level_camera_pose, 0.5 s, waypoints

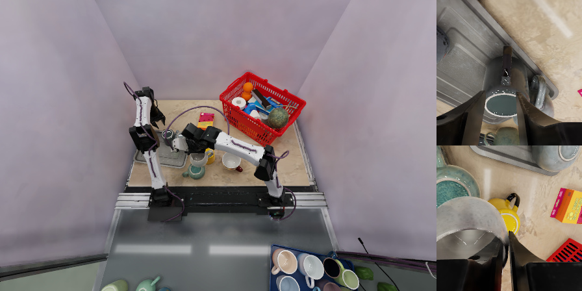R -114 765 395, -45 87 22, -12 -30 95, 9. L -373 847 612, -8 99 9, 77 1 64, 38. Camera 969, 0 88 48, 100 0 0
R472691349455587522488470595009 L407712403492599509577501564038

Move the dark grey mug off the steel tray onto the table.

R471692348453586520487471595000 L407712403491599509576501565038
